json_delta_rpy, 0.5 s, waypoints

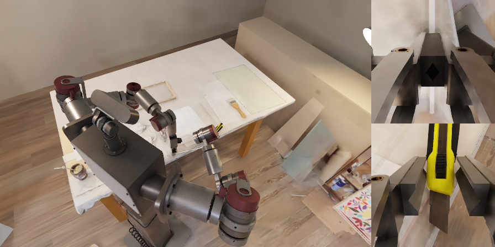R 541 -72 35, 70 7 -71, 5 -100 -4, 28. L 274 52 20, 0 0 -100, -61 -79 0, 0. Camera -220 -413 1154, 50 37 -78, 60 -80 0

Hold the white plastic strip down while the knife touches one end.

{"right": {"position": {"x": 42.7, "y": -17.1, "z": -2.7}, "rotation": {"roll": -1.4, "pitch": 4.3, "yaw": -16.1}, "grip": 0.00}, "left": {"position": {"x": 0.2, "y": -0.3, "z": 1.6}, "grip": 0.18}}
